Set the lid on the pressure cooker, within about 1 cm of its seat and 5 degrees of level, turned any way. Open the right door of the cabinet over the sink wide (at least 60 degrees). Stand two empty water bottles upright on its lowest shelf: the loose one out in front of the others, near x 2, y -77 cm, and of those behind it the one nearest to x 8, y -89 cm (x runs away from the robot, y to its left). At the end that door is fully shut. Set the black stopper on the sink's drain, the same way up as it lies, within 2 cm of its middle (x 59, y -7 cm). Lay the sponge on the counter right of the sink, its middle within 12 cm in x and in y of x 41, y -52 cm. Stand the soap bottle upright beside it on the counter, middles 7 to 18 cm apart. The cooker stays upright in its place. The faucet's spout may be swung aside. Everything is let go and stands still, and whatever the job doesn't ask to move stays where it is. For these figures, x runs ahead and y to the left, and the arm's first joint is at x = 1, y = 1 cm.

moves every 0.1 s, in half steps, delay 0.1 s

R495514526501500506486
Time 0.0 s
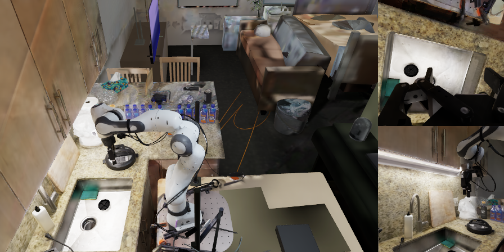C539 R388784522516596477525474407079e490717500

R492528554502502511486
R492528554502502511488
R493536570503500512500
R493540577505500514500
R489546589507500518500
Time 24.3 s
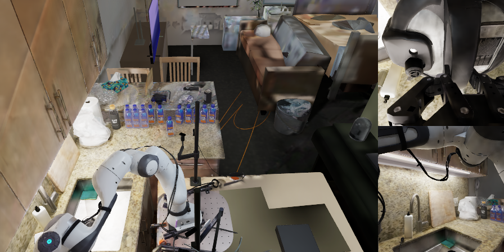C539 R337798381457589515467500406029e434730470

R501540486498506493490
R501540486498514493490
R501540486498520493490
R502540484496524495490
R501534486496524495490
R501518496498526496490
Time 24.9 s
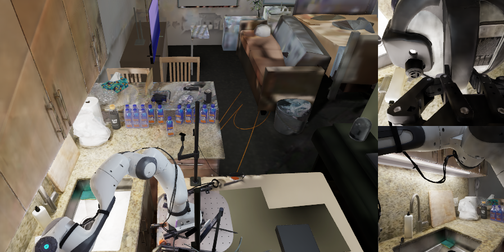C539 R337801379460590518459500409029e432733467

R503512500498526496490
R503512500498526496490
R503512500500520497490
R501512498500514497490
R501512498500508497490
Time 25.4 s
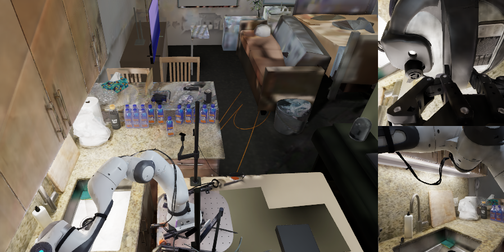C539 R337802379463590523447500415029e430735464

R501512498
R501512498
R501512498
R501512498
R501512498
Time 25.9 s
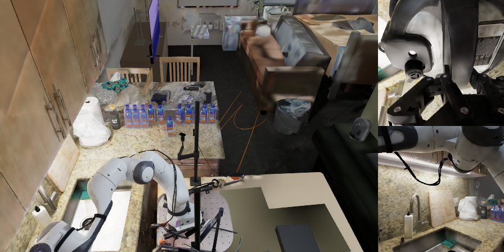C539 R337802379463590524446500416029e429736463

R501512498
R502512497498500496527
R502512497500500497527
R502512497498500496527
R502508497498500499520
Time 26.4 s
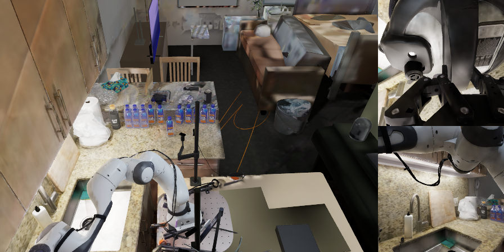C539 R337803379464590524445500417039e429736463

R504496498498498499512
R504486498
R504484498
R504488501
R505492504
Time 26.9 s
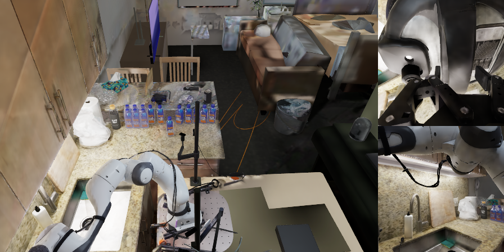C539 R337804379465591523444500417056e428737462

R505496506
R504498505
R502500507
R502502507
R501504508
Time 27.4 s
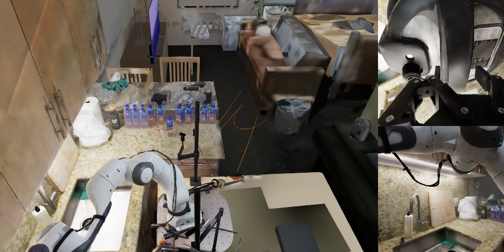C539 R337803378465591523445500417056e429737463

R500504507
R498502506
hold
hold
hold
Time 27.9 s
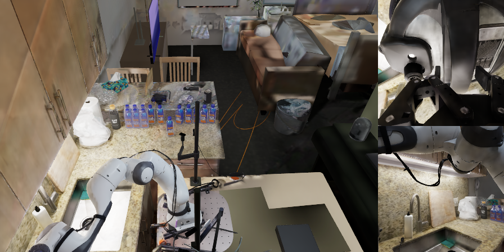C539 R337803379465591523445500416056e429736463

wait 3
R510470493
R521440486
R534414515506500509524
R544398548512500517524
R545420581517500520522
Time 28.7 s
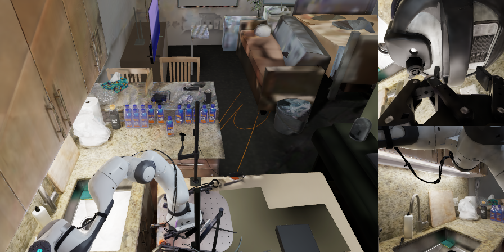C539 R339796379462590522446498416062e432734464

R541450606520502523514
R533478620522502524506
R521494593517500520500
R516500592516500522500
R516498589514500525500
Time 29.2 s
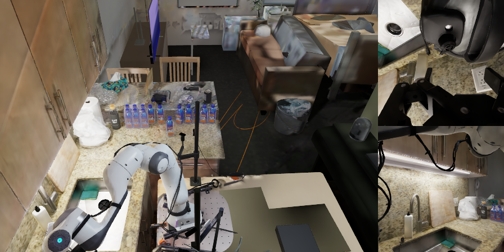C539 R344788394452582531447500415080e447724471

R515492596516500529500
R513488577512500527500
R511492578512500527500
R510496580514498528500
R506502589514498531500
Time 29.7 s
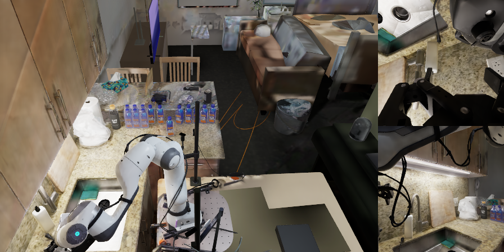C539 R346789410444574537447502415080e460719476

R504500568511498526500
R502508567509498524500
R499512564509498524500
R495520571511498526500
R493514552509498522500
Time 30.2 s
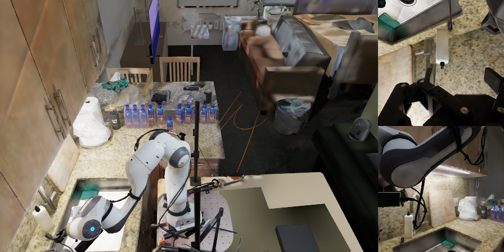C539 R347792426436565542446502416080e471717479

R488522549507498520500
R485528546507498520500
R479536552509498522500
R481528536507496518500
R477534530505496516500
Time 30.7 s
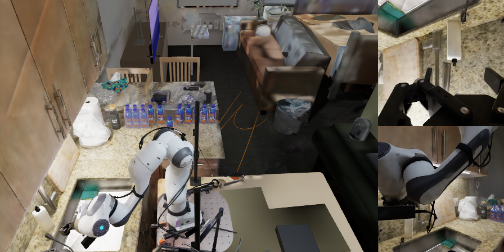C539 R346800440432557547445502417080e475716480

R472538527504496515500
R469546532504496515500
R470540517502496514500
R461546516502496514500
R455552514502496514500
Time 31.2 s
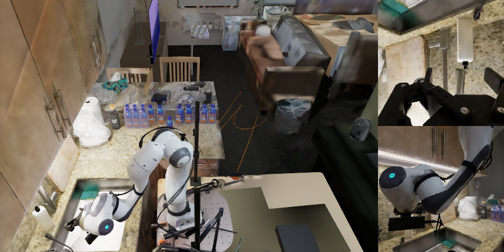C539 R344808451430551550444503417080e473716480

R447562518502494514500
R452552507502494511500
R445554504502494511500
R436552499502494514500
R426556502504492518500
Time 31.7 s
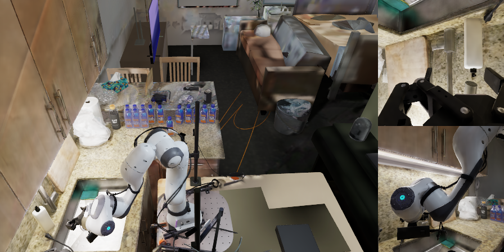C539 R339819459427546551444503417080e464717481

R432544497502494517500
R420544490504492518500
R406540482504490521500
R391542479505490524500
R405536474503492520500
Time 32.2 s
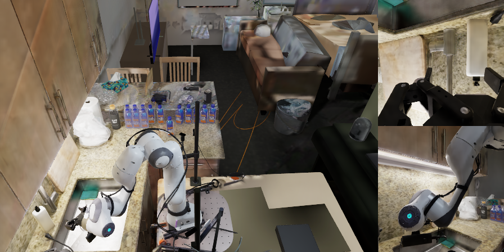C539 R331828465423540550446503416080e451720482

R398536466503490520500
R392530457503488522500
R390524453503486522500
R396522452503486522500
R418516453501490518500
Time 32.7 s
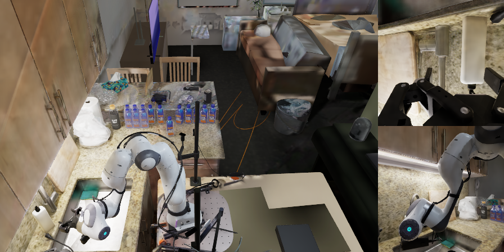C539 R319835466418532548450503413080e437726483

R428512453501490518500
R433506452500490517500
R436502452500490517500
R440500453500492517500
R445500454500492517500
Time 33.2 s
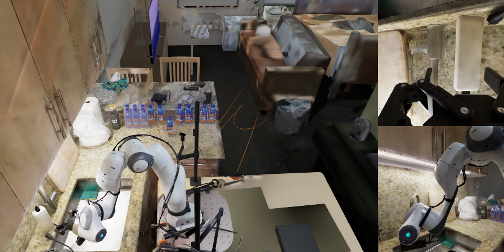C539 R311838466416529546453504412080e429730483

R448500453500492517500
R449502454500492517500
R448502456500492517500
R452500457498492516500
R458498456498492516500
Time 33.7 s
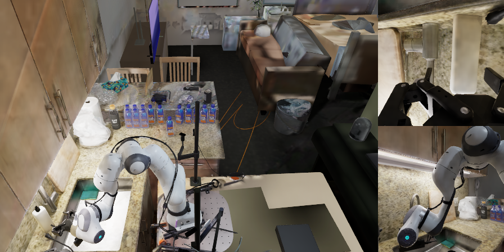C539 R307840465415526545454504411080e426733483

R465494456496494515500
R468492456496494515500
R470490457498494513500e475522496
R470490457498494513500e475520496
R475494464497496510500
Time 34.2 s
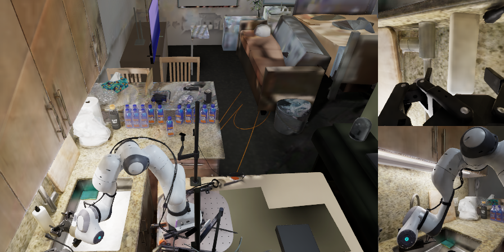C539 R305840464413524544455503410080e424734483

R484500475497498508500
R491502486
R496500495
hold
R502496504
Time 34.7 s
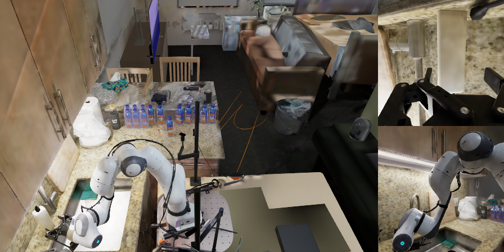C539 R302840459412521542457500410080e421737482

R504496505
R504496505
R504496505
R485500516
R465504526
R446508535
R434516535
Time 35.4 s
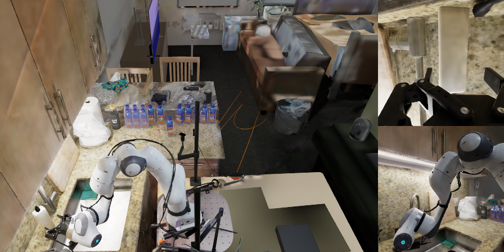C539 R300839461412519543456499410080e420737483

R445524524
R447528518500498493500
R452528511500496493500
R454526508500496493500
R462522507500496493500
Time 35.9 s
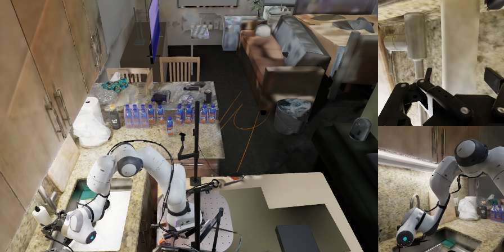C539 R292840467412519543456498410080e417741485

R467522508503498492500
R471520506503496492500
R472520504503496492500
R471520506503496492500
R471520506503496492500e482520514
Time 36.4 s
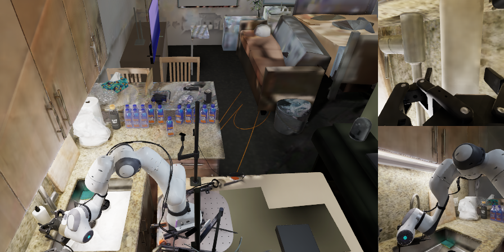C539 R287841468412519543456498410080e414743486

R471520506503496492500e482520514
R476520505502496491500
R483518500500498493500
R488516496500498493500
R492514491500496493500
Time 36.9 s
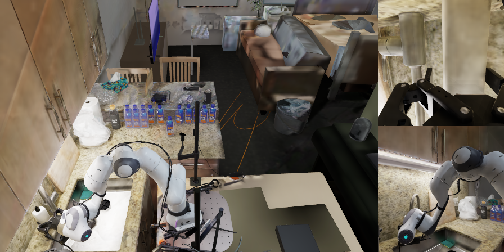C539 R284842471412519544455498411080e413745488

R492512491503496492500
R493512492503496492460
R494512495502498494460
R496510499501498496460
R497506500500500497460
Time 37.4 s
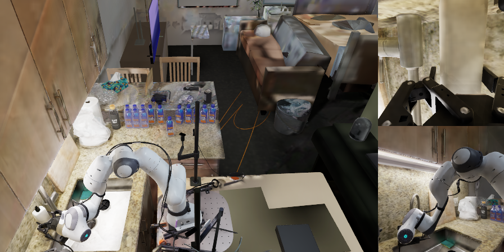C539 R284843469412520542457500410066e412745488

R499504502500500497460
R502504501501500498460
R502504501500500500460
R502504501
R502504501
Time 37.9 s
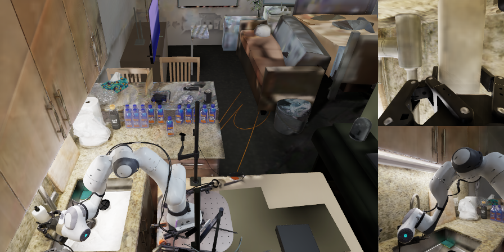C539 R283843469412521542457500410062e412745488

R502504501
R502504501
R502504501
R502504501
R502504501
R502504501
R502504501
R502504501
R502504501
R502504501
R511484508
R519464514
R546458529500506500490
R569452544500508500490
R581448548500510500490
R591442558499514502490
R595438566499516504490
R596432572498518506490
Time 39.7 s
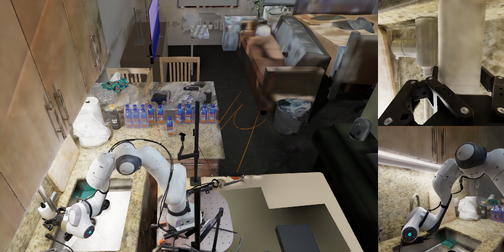C539 R291843476414524545454502411062e416741489

R582430561500516507490
R573426569500518510490
R564424578502522511490
R562424591503524512490
R551426578503522512490
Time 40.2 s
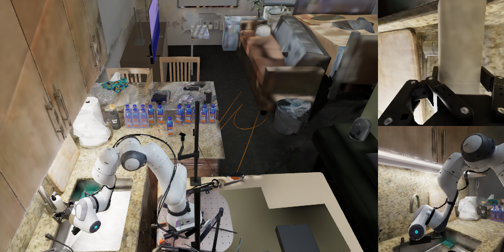C539 R302841487419526553446502416062e423735491

R548426583503522512490
R544426588503526512490
R544426598503528512490
R539428582503524512490
R538430586503524512490
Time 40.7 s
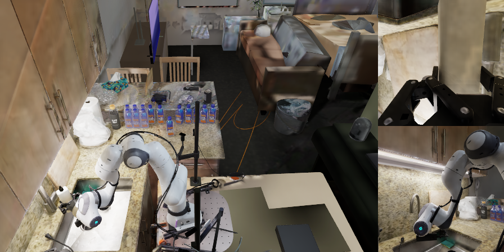C539 R307839502427526563436502424062e426732493

R539430589504526511490
R539428599504528511490
R535430581504524511490
R535430584504524511490
R537432588506524509490
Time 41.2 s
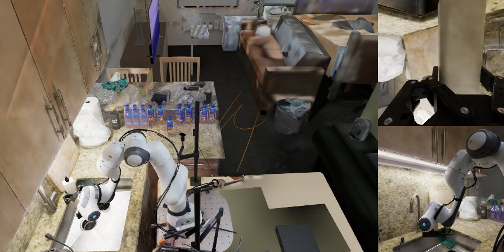C539 R311837517435526572426502433062e428730495

R538432596506526509490
R535434581507522508490
R533434582507524508490
R534436585507524508490
R533436592507526508490
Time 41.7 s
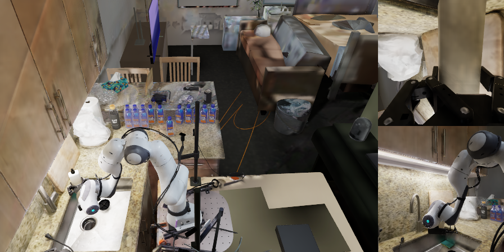C539 R315836532444525579418501442062e429730498

R529436579507522508490
R526438582508522506490
R527440585508524506490
R529442592508526506490
R523444577506522505490
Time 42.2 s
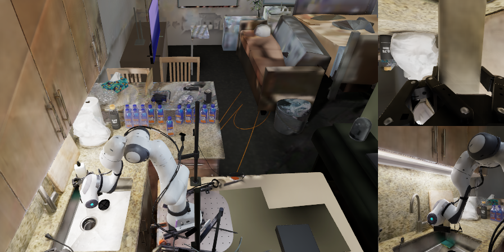C539 R320835548454524585412501453062e429730500

R521450578506522505490
R521456583506522505490
R522460591505522504490
R517462578506520502490
R517466580506520502490
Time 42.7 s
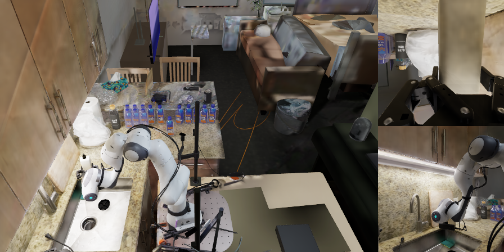C539 R325834563464524590407500463062e429731504

R516470582505520504490
R519474589505522504490
R515472576505518504490
R516472579505518504490
R516474582505518504490
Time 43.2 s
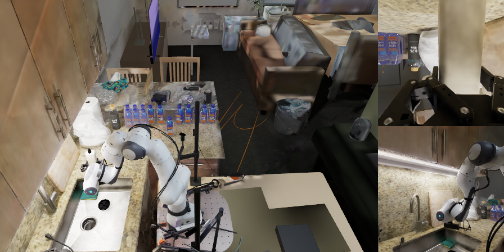C539 R329836578473523593404501472062e427733508

R516474589505520504490
R512472574505518504490
R512476571505516504490
R508476563503514502490
R504474551503512502490
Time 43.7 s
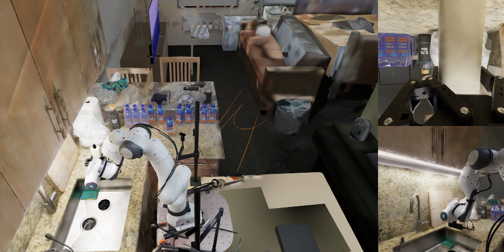C539 R333839592481523596402501481062e425736513

R502476541503512502490
R499480534503510502490
R498486523503508502490
R497486518503506502490
R496484512505506504490
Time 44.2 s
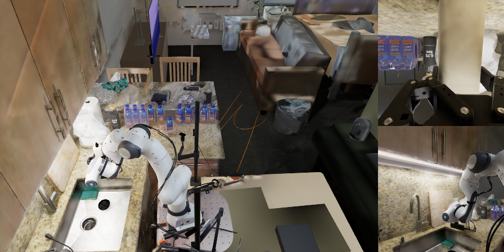C539 R334842598485523596401501485062e423739516

R498480509505504504490
R500486507503504502490
R501492506503504502490
R501498506503504502490
R501504506
R502504504
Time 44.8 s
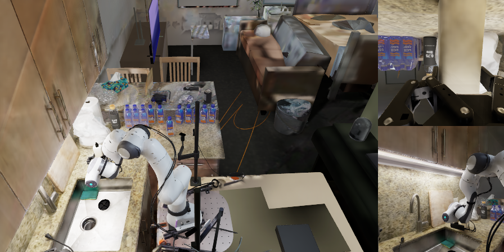C539 R333843599486522596401501485062e422740516

R500504503
R502504501
R502504501
R502504501
R502504501
R502504501
R502504501
R502504501502502504517
R502504501502502504517
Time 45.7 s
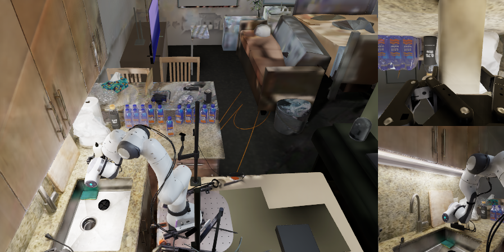C539 R333843599486522597401501486062e421741517

R503504500502502504517
R500500500502502504512
R497486500504502505505
R494474501504502505500
R496474499
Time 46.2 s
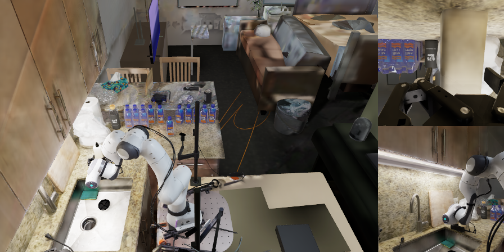C539 R334846599487522597401501486079e420742517

R500482497
R505488496
R508492496
R510496497
R510498497
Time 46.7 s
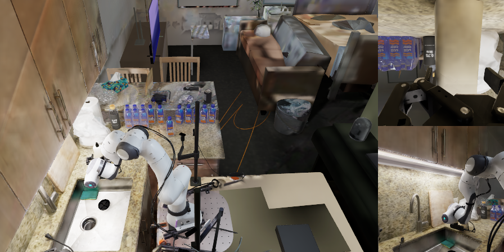C539 R332843600487520597401500486079e420742516

R510500497
R510502497
R507502498
R504500498
hold
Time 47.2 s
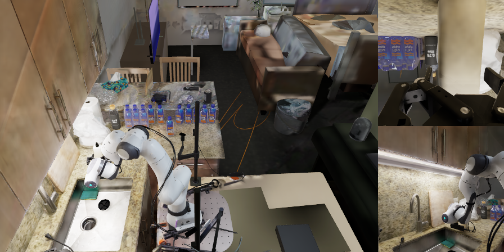C539 R334843599487521597401500487079e421741516

hold
hold
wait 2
R502496471
R506490442
R507488438
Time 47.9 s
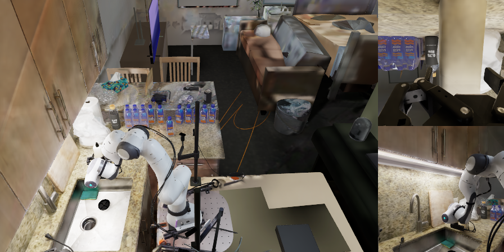C539 R334843598487521597401500487079e421741515

R509484422498500499500
R512484414494500498500
R515484406492500497500
R513484425494498498500
R513492425485498494500
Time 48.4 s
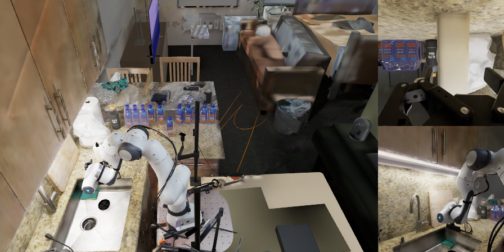C539 R335842583487525596401499487079e423737510

R513504422473496492500
R511510428472496491500
R507514420462494491500
R508518416457492490500
R505516434463492492500
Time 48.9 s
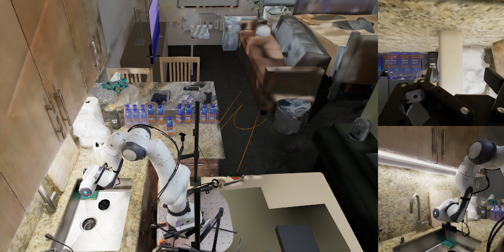C539 R337844569488540591401499487079e428732506

R505516434462492491500
R507524428457492490500
R503522440463494492500
R504526435462492491500
R505532429459492492500
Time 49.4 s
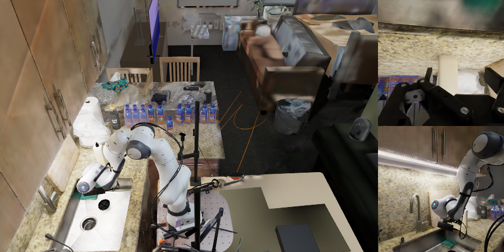C539 R339848555488561578401500485079e434728504

R503530442463492492500
R503536442462492494460
R506546439460492493460
R506542449465492494460
R506552452463492492468
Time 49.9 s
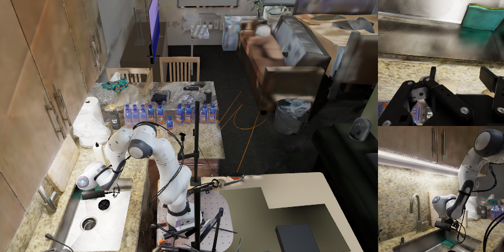C539 R341856543490578562401501484064e436727505

R506564455462492494476
R505570456462492494485
R506582462462492494493
R504590465462492494500
R500588470465492494500
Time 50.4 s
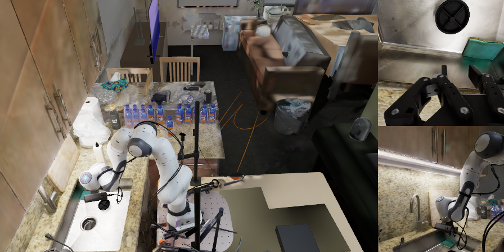C539 R346866535493589544402501481036e435728508

R496580475468492496500e462536541
R489558482477494498500e470528530
R486546485481494498500
R487538488484494501500
R484536488484494501500
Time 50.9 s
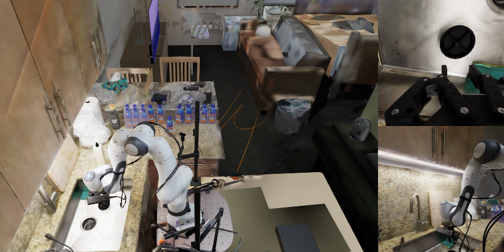C539 R349878531496595530402502480037e431732513

R486534492486496502500
R486532495487496500500
R486530499489496502500
R484528498489496502500
R484528498489496502500
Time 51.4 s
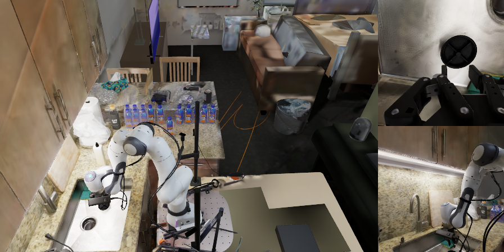C539 R350882529497597525402502479037e429734515

R483526500489496502500
R480520500490496503500
R479514502492496504500
R476510502493496502500
R478508503495496504500
